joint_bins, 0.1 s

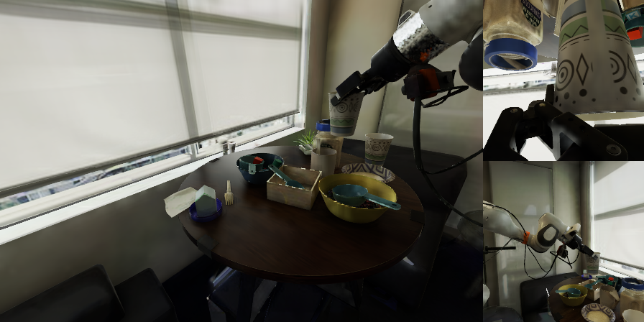R joints -22 -25 18 -138 -12 162 24, 588 -42 272, 74 -21 -64, 27 96 -1, 84. Camera 373 545 350, 69 -62 -38, -69 -72 -8

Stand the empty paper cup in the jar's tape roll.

129 132 124 132 130 127 123 240
